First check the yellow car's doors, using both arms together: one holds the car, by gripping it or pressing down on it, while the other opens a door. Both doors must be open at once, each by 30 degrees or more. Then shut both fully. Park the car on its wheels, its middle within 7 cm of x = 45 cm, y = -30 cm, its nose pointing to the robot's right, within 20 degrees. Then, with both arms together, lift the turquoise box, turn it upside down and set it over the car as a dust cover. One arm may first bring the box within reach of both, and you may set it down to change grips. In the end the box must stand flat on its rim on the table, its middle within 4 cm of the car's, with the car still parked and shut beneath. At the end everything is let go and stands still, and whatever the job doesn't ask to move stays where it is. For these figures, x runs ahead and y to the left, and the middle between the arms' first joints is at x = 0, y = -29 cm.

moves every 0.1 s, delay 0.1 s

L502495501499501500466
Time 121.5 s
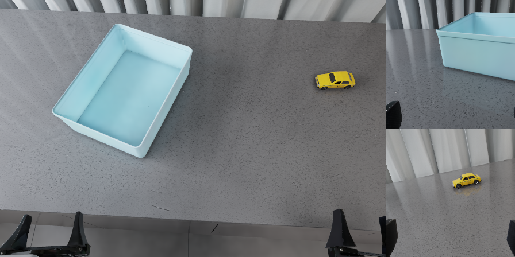C565 R587640272507508599597521492099 L432645270494517598600499506099

L504489502498502500466
L509476507496505500480
L514462512494508499500
L522446520493511499500
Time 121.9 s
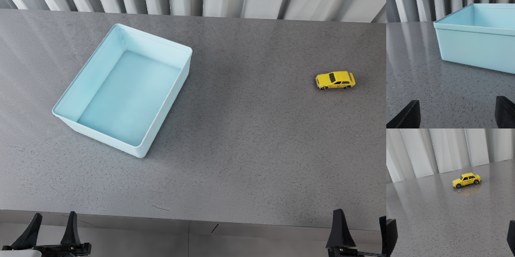C565 R587640272507508599597521492099 L433645271496523597600500504066

L528440526491514499500
L530448530490513500500
L531457532491512500500
L528466529492510500500
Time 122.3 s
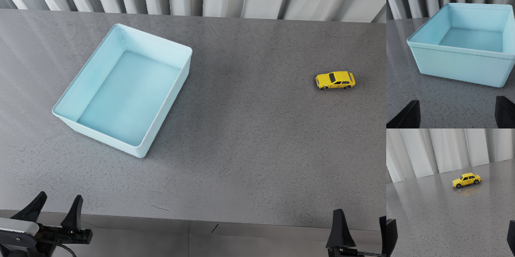C565 R587640272507508599597521492099 L441632278510536593599500489066

L527471530492508501500
L528475532492508501500
L529477532492508500500
L530481533492508501500
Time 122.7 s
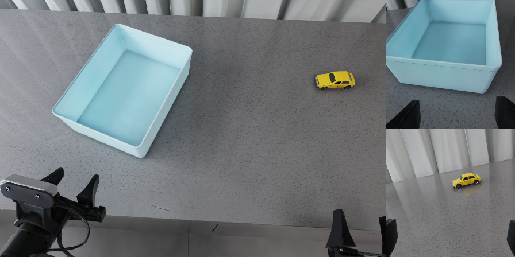C565 R587640272507508599597521492099 L450627287517549585598500480066

L532484533492508501500
L532486532493508501500
L532489532494507501500
L532492531494507501500
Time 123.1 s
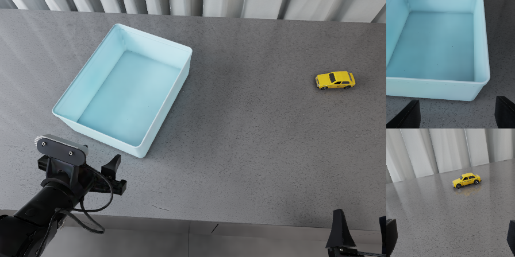C565 R587640272507508599597521492099 L458629297521561577596500473066

L532492531494506501500
L531495530494506501500
L530496530495505501500
L527495527496505501500
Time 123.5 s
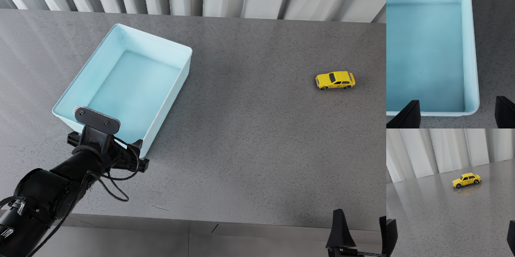C565 R587640272507508599597521492099 L468634309523571566594501466066

L520490518498503499500
L516487514499502499500
L515485512500502498500
L515484512501502498500
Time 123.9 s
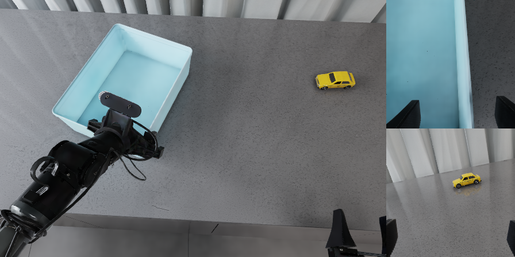C565 R587640272507508599597521492099 L474640316523577560593501463066

L513483510501502498500
L512481508
L510478505502502498500
L509477504503501498500
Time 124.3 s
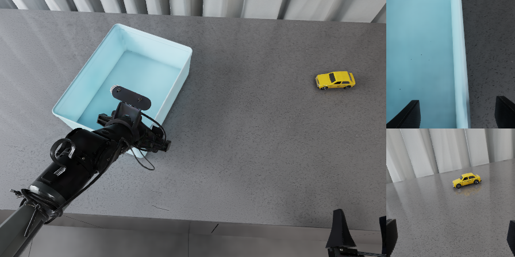C565 R587640272507508599597521492099 L477644320522580556593500462066

L509476504503501498500
L509476504503501498500
L508477504503501498500
L506475502503501497500
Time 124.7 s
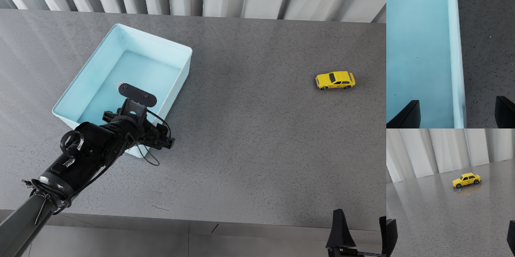C565 R587640272507508599597521492099 L478646322522581554592501461066

L504473500504501497500
L504471499505501497500
L503470498505500497500
L503470499505500497500
